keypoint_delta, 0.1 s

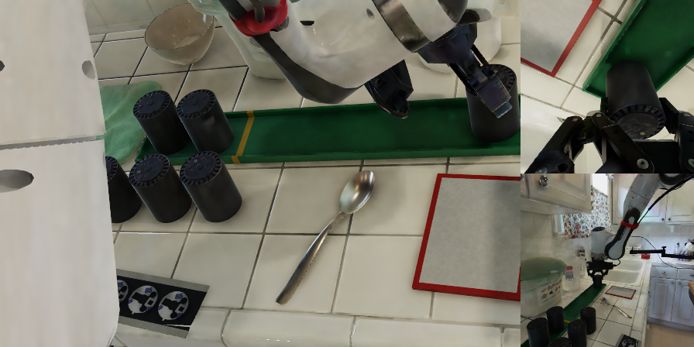R 85 642 674, 32 94 10, -28 -1 96, 60. Camera 708, -23 70 68, 95 31 0

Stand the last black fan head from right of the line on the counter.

R498466500489500538512501459
